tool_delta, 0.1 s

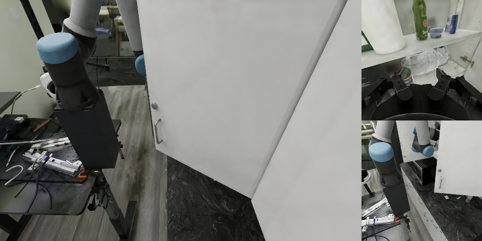R 128 255 705, 89 36 -28, -33 10 -94, 74. Camera 1037, 0 64 77, 100 0 0

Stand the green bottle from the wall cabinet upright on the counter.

R572496539506505494501
